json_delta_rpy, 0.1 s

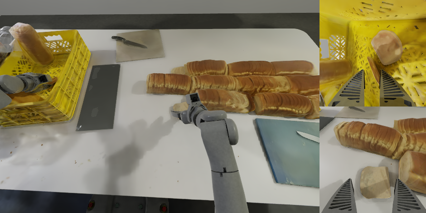R 613 -334 54, 59 18 -79, 28 -96 0, 119. L 777 478 81, 67 27 -69, -64 -26 -72, 43. Camera 235 -243 715, 52 5 -86, 4 -100 -3

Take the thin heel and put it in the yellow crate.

{"right": {"position": {"x": 4.3, "y": 1.3, "z": -6.6}, "rotation": {"roll": -0.5, "pitch": 1.1, "yaw": -0.4}, "grip": 1.00}, "left": {"position": {"x": -4.1, "y": -1.1, "z": -3.9}, "rotation": {"roll": 0.0, "pitch": 0.0, "yaw": -0.2}, "grip": 0.64}}
